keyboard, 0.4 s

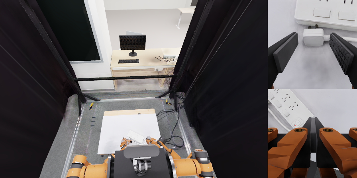R 150 1360 391, -19 88 44, 93 1 38, 0. L -76 1473 417, 14 90 41, 94 1 -33, 53. Camera 1511, 0 76 65, 100 0 0

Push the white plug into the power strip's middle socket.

L> a1 x53
